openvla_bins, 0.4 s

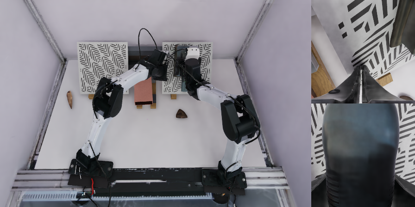R 155 -203 988, -3 -72 70, 100 -1 2, 66. L 55 -143 1068, 43 -6 90, 89 14 -42, 0. Camera 928, 0 -52 -86

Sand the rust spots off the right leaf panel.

128 126 108 133 128 132 79 126 132 133 127 126 130 0
